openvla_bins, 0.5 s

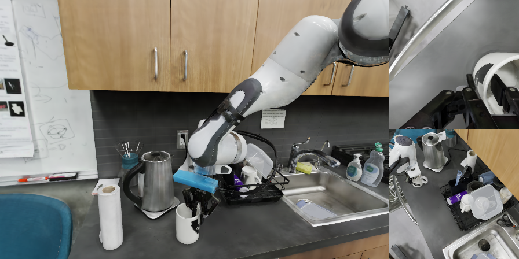R 11 306 642, -13 99 6, -88 -14 46, 28. Camera 549, 4 -97 -25

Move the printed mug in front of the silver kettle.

128 128 128 128 128 127 0
